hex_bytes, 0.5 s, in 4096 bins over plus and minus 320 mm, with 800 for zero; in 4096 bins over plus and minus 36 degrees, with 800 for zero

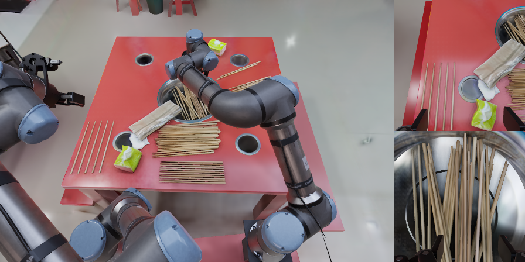R -26 919 893, -1 100 2, 94 0 35, 66. L -425 569 477, -1 88 47, 100 0 2, 88. Camera 989, -2 84 54, 100 2 0

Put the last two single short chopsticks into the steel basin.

7558015B77F98FB7FF000800800800800800800000
